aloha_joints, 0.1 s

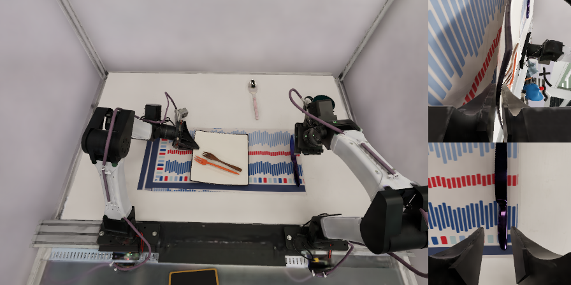R joints 8 77 54 -43 3 9, 277 -274 102, 43 -1 -90, -4 -100 -1, 31. L joints -8 122 56 17 72 -36, 325 102 34, -3 -95 -30, -9 -29 95, 5. Camera -124 16 842, 50 2 -87, 2 -100 -1
[-0.132, 2.132, 0.984, 0.302, 1.249, -0.626, 0.06, 0.133, 1.339, 0.947, -0.759, 0.049, 0.162, 0.36]

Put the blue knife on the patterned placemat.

[-0.139, 2.155, 0.976, 0.130, 1.198, -0.551, 0.00, 0.208, 1.552, 1.143, -0.686, 0.107, 0.226, 0.43]
